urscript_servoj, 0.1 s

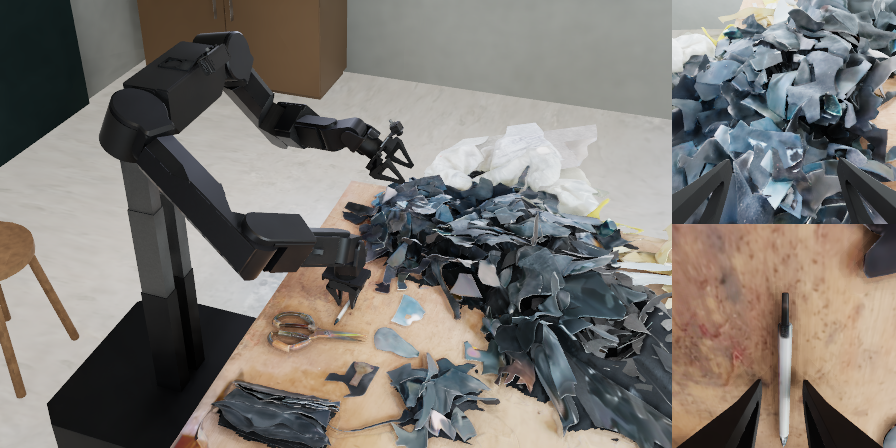R joints -64 19 101 -72 -58 24 62, 429 -66 15, 0 1 -100, 100 -7 0, 32. L joints 11 -36 -20 113 29 29 -52, 470 281 191, 85 -1 -53, -1 -100 -1, 81. Camera 898 -1474 1257, -27 78 -56, 94 33 0
servoj([-1.1115, 0.3300, 1.7638, -1.2582, -1.0172, 0.4114, 1.0750]) # right
rq_move(174) # right
servoj([0.1929, -0.6313, -0.3568, 1.9732, 0.5132, 0.5075, -0.9054]) # left
rq_move(48) # left

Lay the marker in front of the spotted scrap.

servoj([-1.1117, 0.3288, 1.7643, -1.2580, -1.0177, 0.4107, 1.0751]) # right
rq_move(195) # right
rq_move(47) # left
